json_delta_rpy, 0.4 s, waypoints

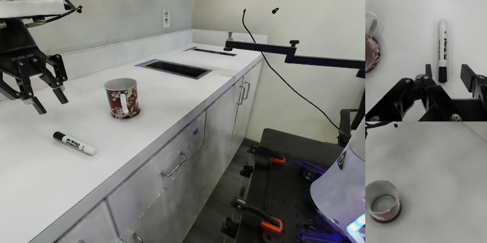R 630 170 99, -37 -2 -93, 1 100 -3, 46. Camera 218 371 290, 36 -76 -54, -90 -44 1

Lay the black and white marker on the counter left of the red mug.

{"arm": {"position": {"x": -0.3, "y": 5.3, "z": -1.5}, "rotation": {"roll": 1.5, "pitch": 0.2, "yaw": -0.6}, "grip": 0.51}}
